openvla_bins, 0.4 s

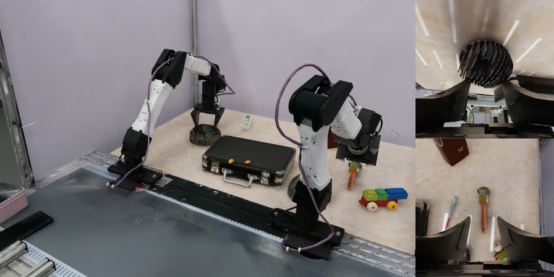R 498 70 1210, 38 16 91, 90 17 -40, 70. L -7 -45 1541, -1 91 41, 97 10 -21, 74. Camera 670, 0 -91 -42

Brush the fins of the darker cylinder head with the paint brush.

128 137 132 127 129 128 188 128 128 128 128 128 128 90
